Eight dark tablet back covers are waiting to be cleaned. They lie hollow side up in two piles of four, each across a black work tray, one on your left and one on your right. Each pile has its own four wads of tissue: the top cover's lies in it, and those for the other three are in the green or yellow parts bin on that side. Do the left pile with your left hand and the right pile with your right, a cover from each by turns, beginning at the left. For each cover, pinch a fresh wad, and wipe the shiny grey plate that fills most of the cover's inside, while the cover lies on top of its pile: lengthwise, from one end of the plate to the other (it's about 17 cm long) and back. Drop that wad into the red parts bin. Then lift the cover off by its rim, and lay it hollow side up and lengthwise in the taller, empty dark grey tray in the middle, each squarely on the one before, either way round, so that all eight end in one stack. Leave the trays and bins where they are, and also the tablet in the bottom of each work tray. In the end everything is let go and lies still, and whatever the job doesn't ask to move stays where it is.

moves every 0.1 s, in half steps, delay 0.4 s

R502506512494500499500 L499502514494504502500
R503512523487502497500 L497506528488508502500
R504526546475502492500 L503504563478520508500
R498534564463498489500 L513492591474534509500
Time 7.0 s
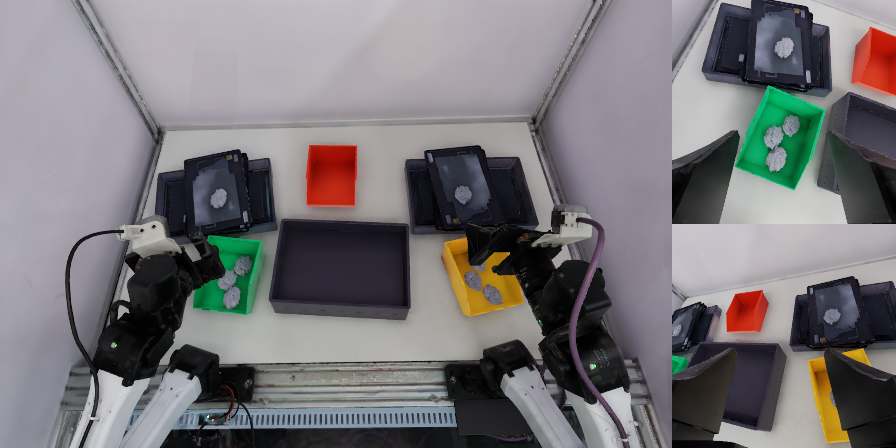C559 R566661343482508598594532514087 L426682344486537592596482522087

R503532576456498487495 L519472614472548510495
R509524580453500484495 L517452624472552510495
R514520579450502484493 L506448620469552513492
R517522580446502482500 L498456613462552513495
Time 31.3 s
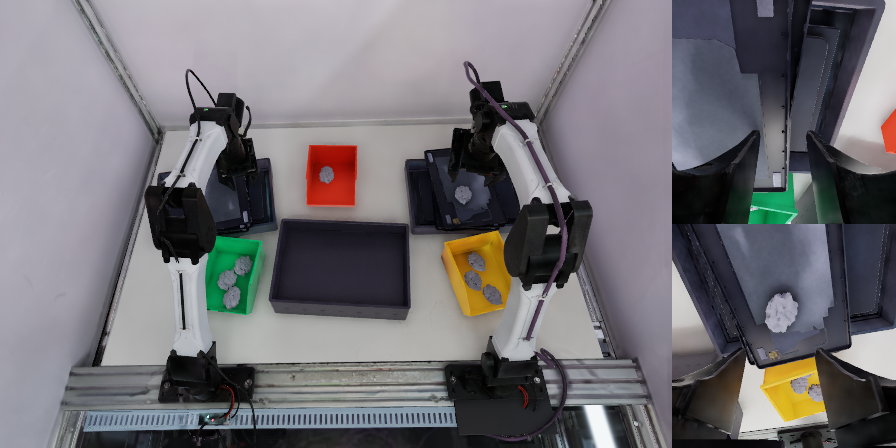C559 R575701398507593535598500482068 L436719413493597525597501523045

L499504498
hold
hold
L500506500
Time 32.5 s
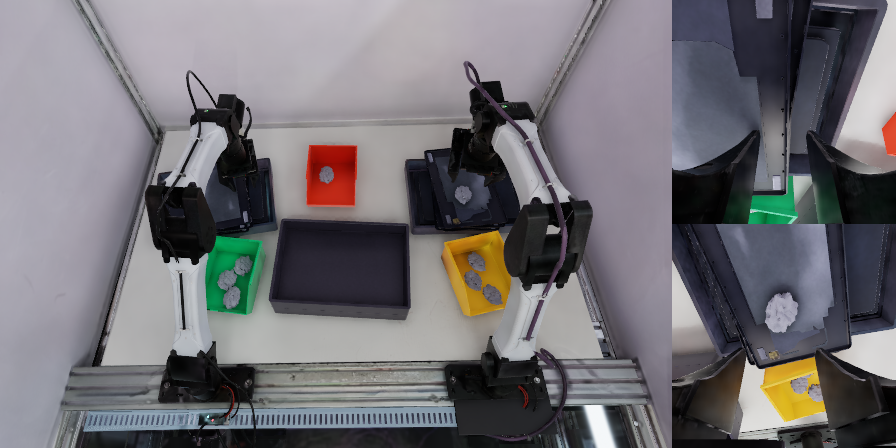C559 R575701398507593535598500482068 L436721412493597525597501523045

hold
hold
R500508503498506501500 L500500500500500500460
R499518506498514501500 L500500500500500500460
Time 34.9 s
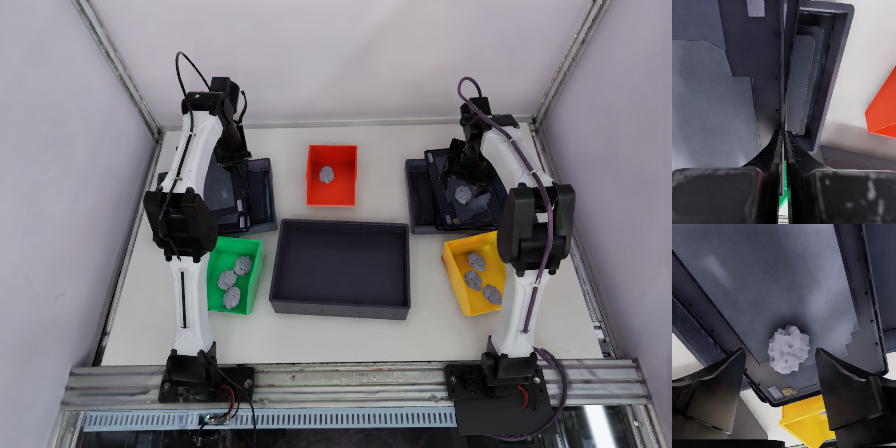C559 R575718403510595529593501464068 L436708413494596527597499523003

L497498503
R497496500 L497494503
R497494500 L498496501
R497496500 L498496501
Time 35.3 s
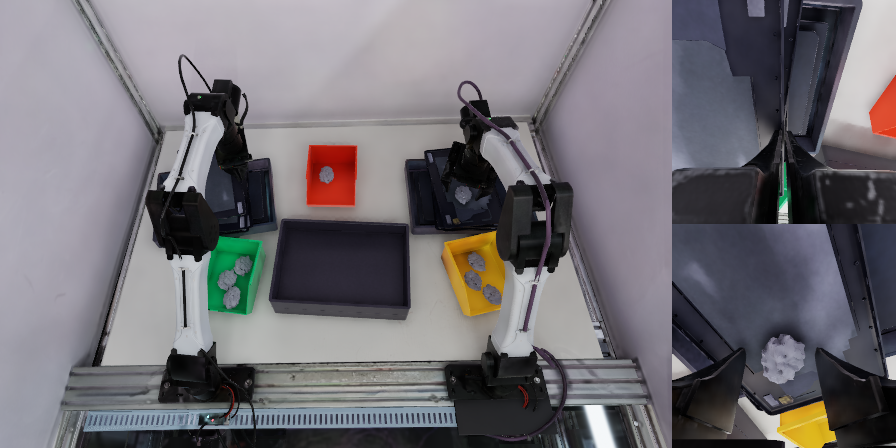C559 R576721403511596527593500462068 L436710412494597524597501523003

R497496500
R497496500
R497496500
R497496500
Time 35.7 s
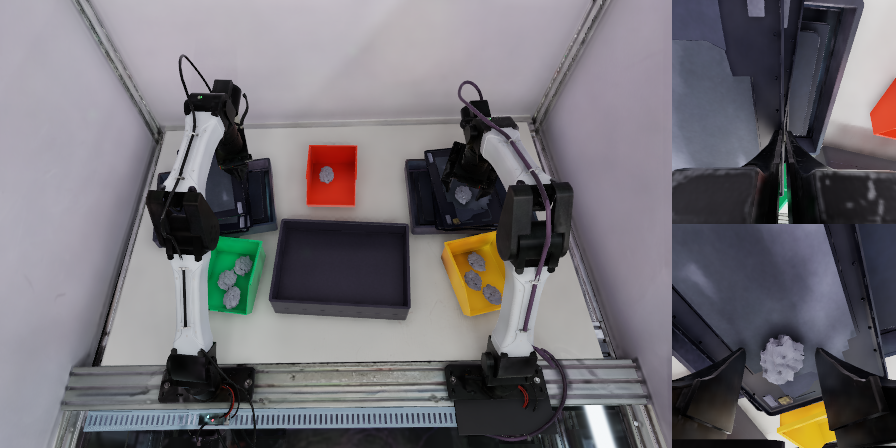C559 R576721403511596527592500462068 L436710413493597524597501523003

R497496500
R497496500
R497496500
R497496500
R499496498
R500496500
hold
R500496500
R499496498
R499496498500500500460 L510494490
R499496498500500500460 L518490480
R500496500500500500460 L540486448500512500498
R500496500500500500480 L564474424503524500498
R500496500500500500480 L592468401506550498498
R498496501502500499480 L605464398510570497498
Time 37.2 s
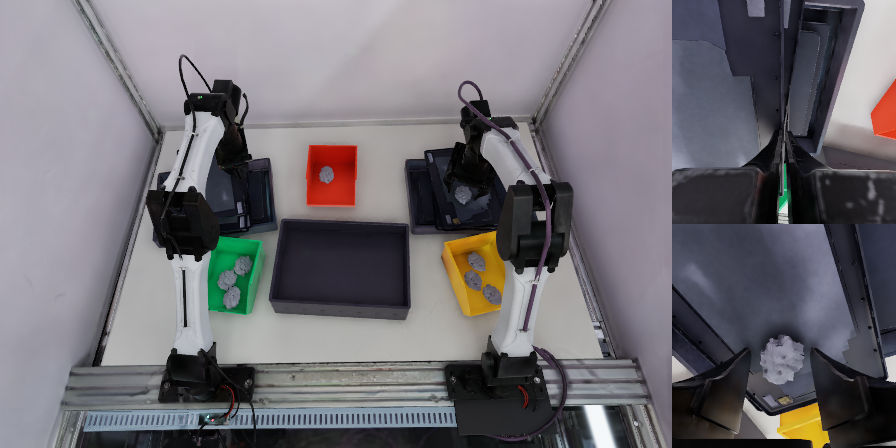C559 R576721403511596527592500462032 L436711412493597524597501523003

R500496503 L605474401511584494498
R500496503 L602490403506590492498
R503480503512500495490 L599500403504594492498
R503464503522500492490 L598504401502596493498
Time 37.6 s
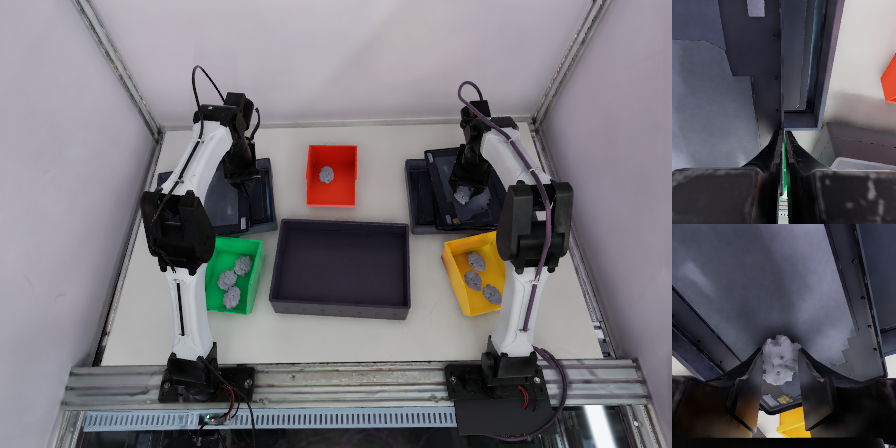C559 R576721403511596526592499462032 L445709396495597522600504505003

R506450508536504484490 L599502400501598492498
R510440515547508479490 L599500397501598492498
R515446521552518472490 L598500396499598493498
R521458522553526470490 L594504391498598494498
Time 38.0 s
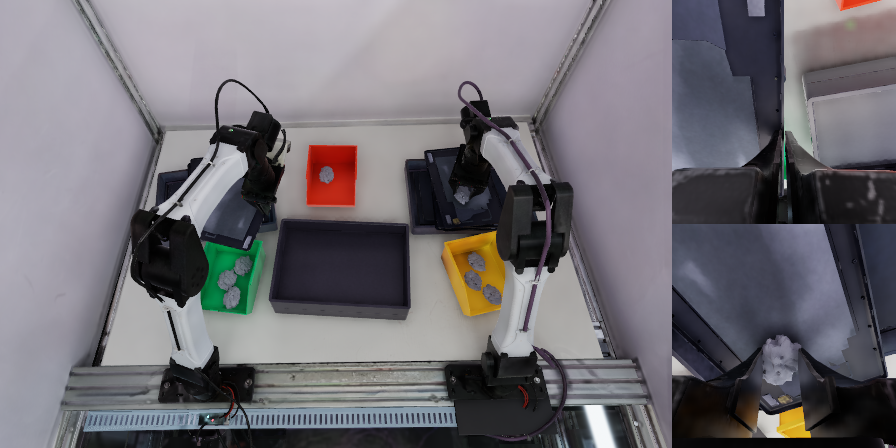C559 R577719402513595529592499462032 L461707378507597522590503457003

R530472517547536469490 L596504387496598493498
R535480510544544469490 L595506383495598494498
R539480504544550469490 L594506378493596495498
R544478497546556467490 L594506375493594495498
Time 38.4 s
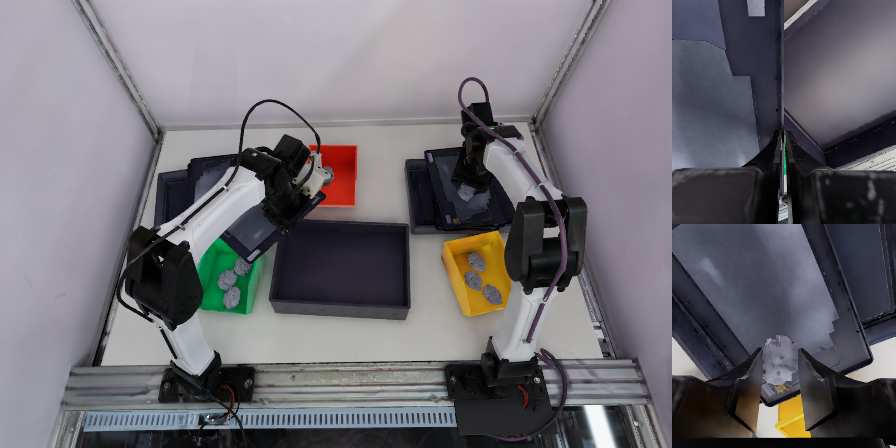C559 R577712401523587544590498457032 L473706365516597518565504424003

R541480487549560468490 L576522388492578496498
R537482482552562465490 L556538402489564499498
R520500483547552472490 L531556433489540499498
R504516489543542477490 L521566459492524496498
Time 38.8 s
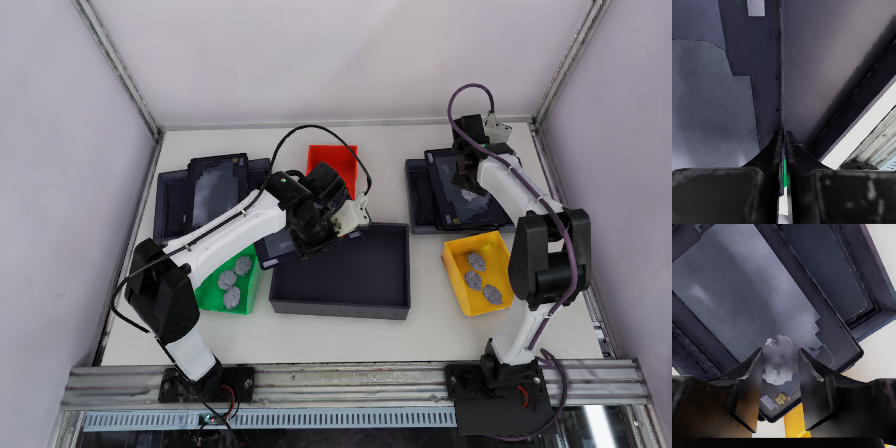C559 R581710399546573551579494438032 L490706347524597508516504401003

R502530490530528483490 L515572480492512494498
R508540488520520486490 L514570486492506494498
R514540486510514490490 L515562490494504492498
R516542484505510491490 L517558489494504492498
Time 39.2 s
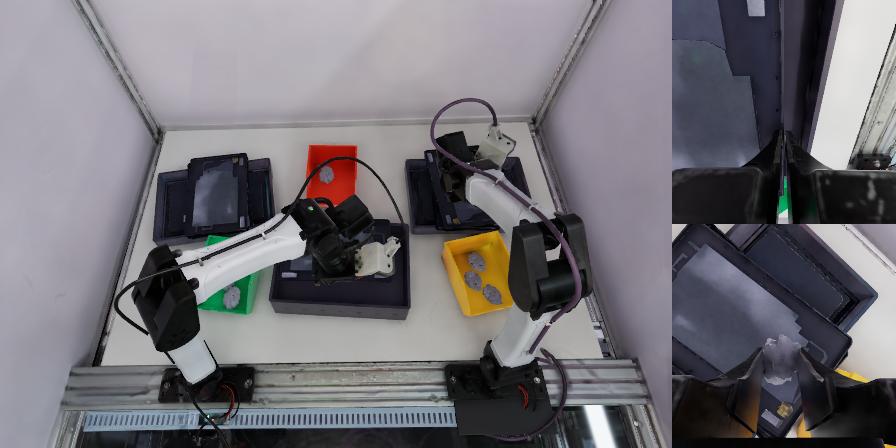C559 R582711396564557551564498423032 L494713338523597501495502400003

R511536485501506492490 L514546489492504494498
R509532485501504492490 L513534487492502496498
R507524489501504492490 L511526488490502498498
R506518492501504492490 L509524485489502499498
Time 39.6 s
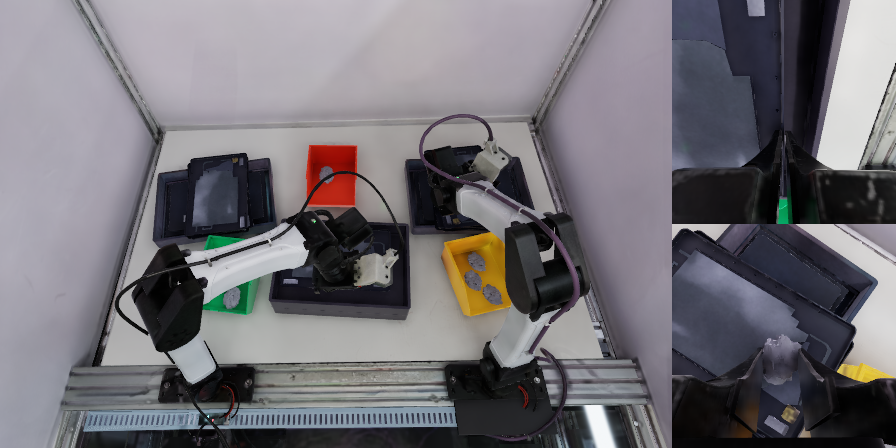C559 R582714394567553551560501420032 L494719338524597502494503400003

R508514494501504492490 L506524485489502499498
R508514494499504493490 L506524482489502499498
R508514494499504493490 L504522483489502499498
R508514494498502491490 L501516486492502499498
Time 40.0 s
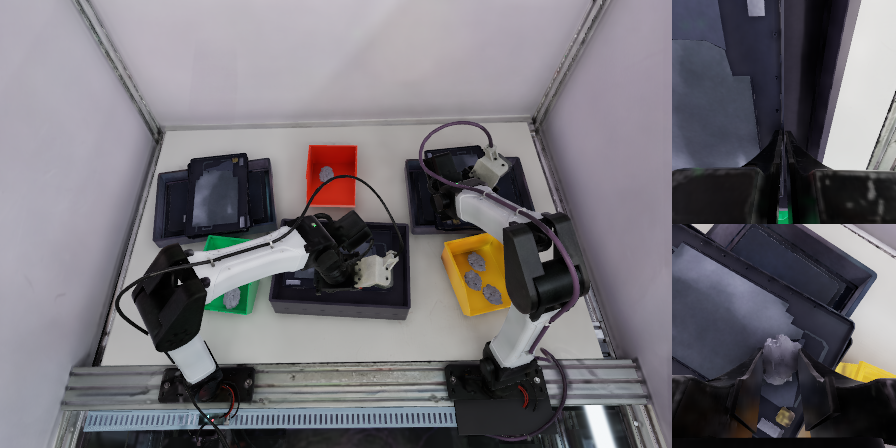C559 R582717393568553551559501419032 L495720339525597503494504400003

R506514495498502491490 L501508492
R503514495498502494490 L500502497
R503512497
R503510497
